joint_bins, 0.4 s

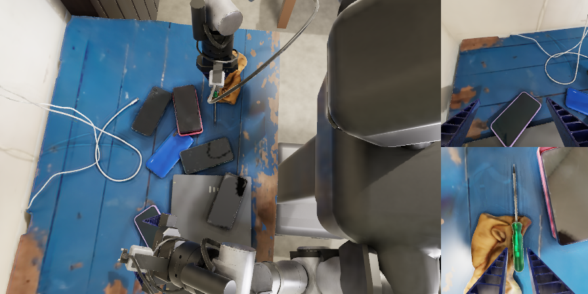R joints -24 -70 31 -110 -76 73 -148, 299 -281 55, -1 28 -96, 100 4 0, 30. L joints -8 8 7 -137 14 83 92, 441 220 199, 81 -12 -58, -14 -99 0, 103. Camera 257 132 917, 1 -22 -97, -100 -8 1

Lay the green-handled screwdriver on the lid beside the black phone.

123 128 144 137 129 114 124 74 128 128 128 128 128 128 128 255
